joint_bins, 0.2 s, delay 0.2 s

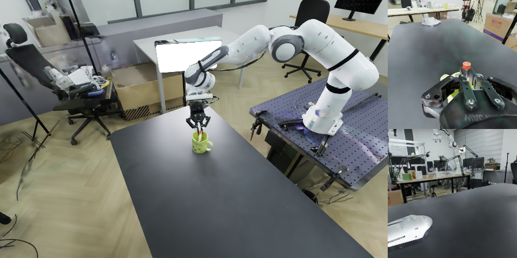R joints -43 61 -1 -75 59 94 41, 606 -262 129, 36 84 -40, 92 -39 0, 16. Camera 979 299 796, -37 -62 -69, -86 51 0

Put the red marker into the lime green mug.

128 130 128 131 128 127 128 101
